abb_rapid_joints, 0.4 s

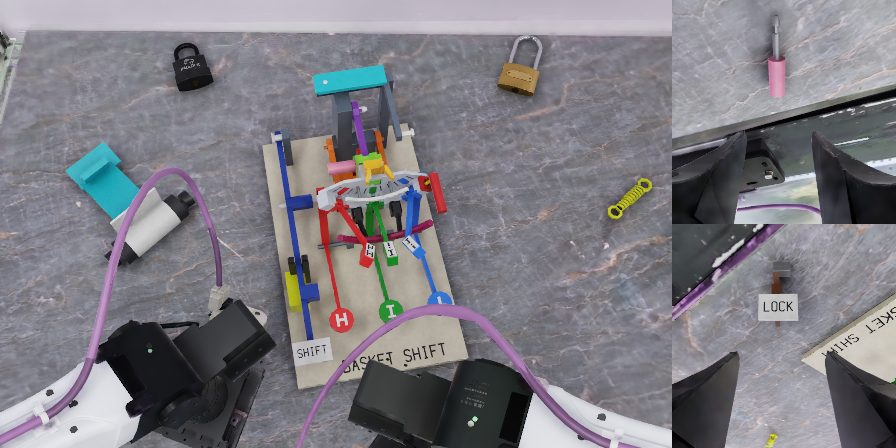R joints 68 80 59 -68 -6 -74, 95 -103 116, -10 7 -99, 60 80 0, 63. L joints -50 73 45 -57 -3 -30, 108 163 77, 9 -3 -100, -34 -94 0, 48. Camera 5 6 868, 42 1 -91, 0 -100 -1
T_ROB_R: MoveAbsJ [68.0,79.8,58.8,-67.6,-6.4,-74.5], vmax, fine, tool0;
T_ROB_R: g_MoveTo 63.0;
T_ROB_L: MoveAbsJ [-49.7,73.0,44.6,-56.8,-3.0,-30.1], vmax, fine, tool0;
T_ROB_L: g_MoveTo 47.6;

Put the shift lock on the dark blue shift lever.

T_ROB_R: MoveAbsJ [68.2,80.6,54.6,-62.8,-6.7,-73.7], vmax, fine, tool0;
T_ROB_L: g_MoveTo 47.2;
